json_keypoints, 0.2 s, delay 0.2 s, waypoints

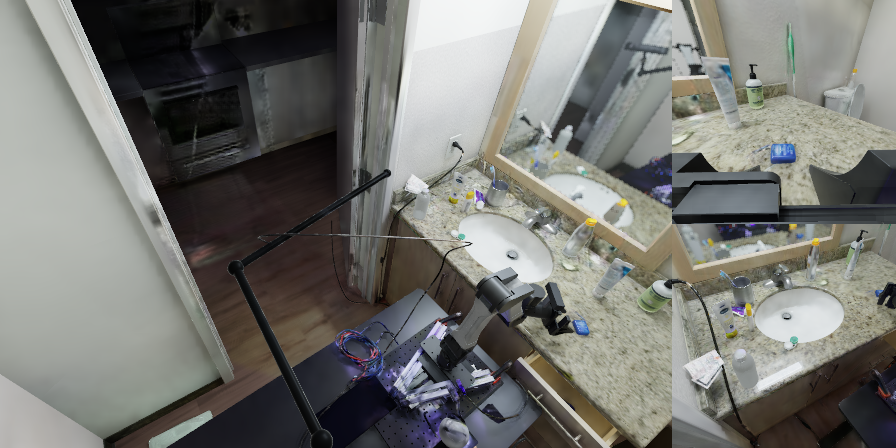R 406 -145 42, 76 -65 -10, -65 -76 1, 74. Camera -613 -234 1185, 39 58 -72, 83 -56 0
{"arm": {"points": [315.7, -67.5, 54.1, 436.8, -109.4, 40.9, 375.9, -180.8, 42.1]}}

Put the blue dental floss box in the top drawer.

{"arm": {"points": [352.8, -92.8, 38.7, 474.2, -134.3, 26.5, 413.3, -206.0, 26.6]}}
